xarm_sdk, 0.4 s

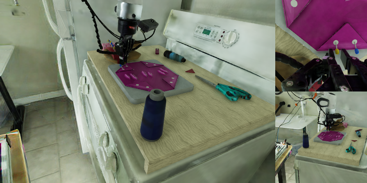R 552 169 103, -9 7 -99, -85 -53 4, 20. Camera 217 -372 348, 52 67 -53, 81 -59 5
arm.set_servo_cartesian([551.9, 169.0, 102.8, 177.5, 6.0, -58.6])
arm.set_gripper_position(191)

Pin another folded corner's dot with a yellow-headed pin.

arm.set_servo_cartesian([554.7, 168.8, 129.2, 177.3, 6.4, -58.9])
arm.set_gripper_position(187)
